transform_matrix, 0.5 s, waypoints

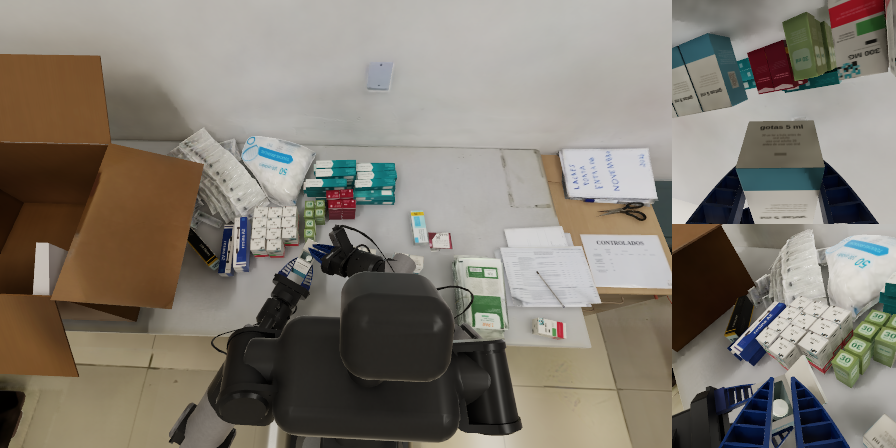R 344 135 224, 45 78 -44, 71 -61 -36, 15. L 322 175 139, 91 -38 -16, 41 89 20, 50. Camera -16 45 1218, 41 2 -91, 3 -100 -1
right matrix: 0.545 0.711 0.445 0.344 0.150 -0.605 0.782 0.135 0.825 -0.359 -0.436 0.224; gripper: 0.015
left matrix: -0.063 0.407 0.911 0.322 0.250 0.890 -0.380 0.175 -0.966 0.204 -0.158 0.139; gripper: 0.050

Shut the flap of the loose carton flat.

right matrix: 0.545 0.819 0.176 0.368 0.483 -0.479 0.733 0.124 0.685 -0.315 -0.657 0.230; gripper: 0.003
left matrix: -0.062 0.408 0.911 0.322 0.250 0.890 -0.382 0.175 -0.966 0.204 -0.157 0.139; gripper: 0.042
